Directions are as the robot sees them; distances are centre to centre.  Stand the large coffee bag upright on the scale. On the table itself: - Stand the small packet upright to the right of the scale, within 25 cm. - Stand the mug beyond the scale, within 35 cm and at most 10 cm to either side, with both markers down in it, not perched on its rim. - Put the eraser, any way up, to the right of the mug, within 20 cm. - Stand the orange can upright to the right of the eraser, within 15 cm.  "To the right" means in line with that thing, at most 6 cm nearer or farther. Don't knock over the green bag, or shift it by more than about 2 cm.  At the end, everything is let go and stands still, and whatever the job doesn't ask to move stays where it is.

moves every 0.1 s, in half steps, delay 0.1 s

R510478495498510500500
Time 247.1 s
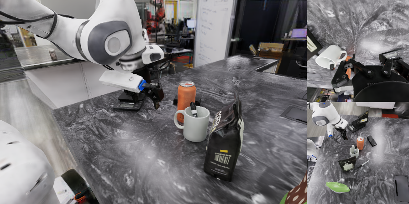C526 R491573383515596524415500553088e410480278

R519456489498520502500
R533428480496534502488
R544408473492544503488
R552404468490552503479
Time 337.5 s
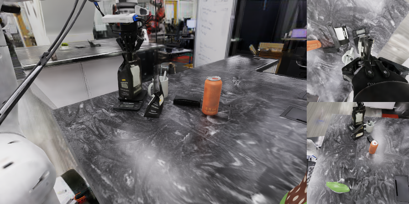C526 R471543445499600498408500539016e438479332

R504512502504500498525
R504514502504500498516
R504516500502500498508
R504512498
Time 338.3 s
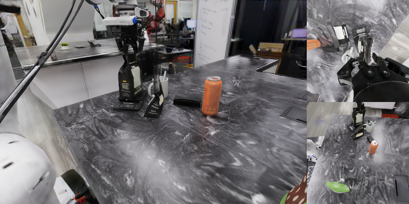C526 R471544446500600500408500539046e438479331

hold
hold
hold
hold
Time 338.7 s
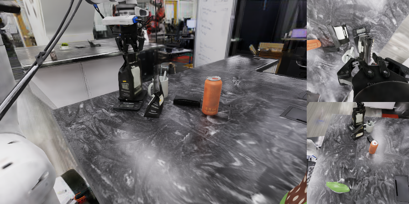C526 R472544446500600500408500539046e438478330

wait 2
R500478502
R500454502
R500418500
R500388494
R495382482
R490390473
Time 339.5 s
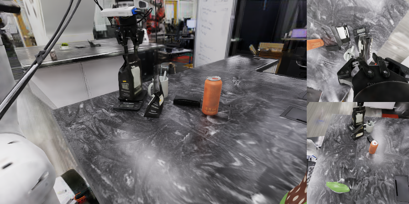C526 R472534445501600501408500539046e437478330

R487412465
R485428459
R488454469
R491474481
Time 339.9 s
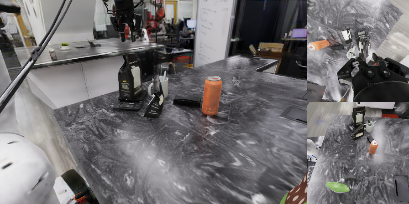C526 R471521440502600501408502540046e436477328

R493488490498498506500
R494494496496498506500
R494496496496498506500
R494496496496498506500
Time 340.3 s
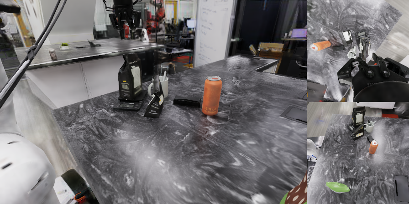C526 R470520439503600501408502540046e435477327

R494494500498498506500
R496494504500498506500
R498496506
R500498506
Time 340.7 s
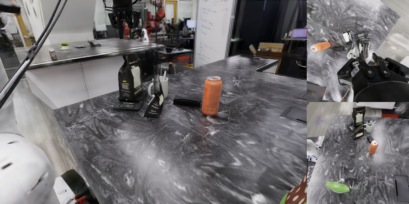C526 R469519438501600500408501540046e435477327

R500500504
hold
hold
hold
